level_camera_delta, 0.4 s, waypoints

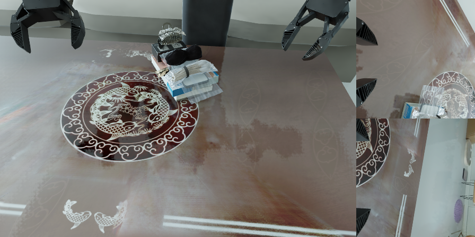R -277 302 453, 15 58 -80, -98 0 -18, 94. L 300 341 530, -48 79 -39, -63 0 78, 53. Camera 493, 0 75 66, 100 -1 0

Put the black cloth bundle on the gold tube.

L501501502501502499500
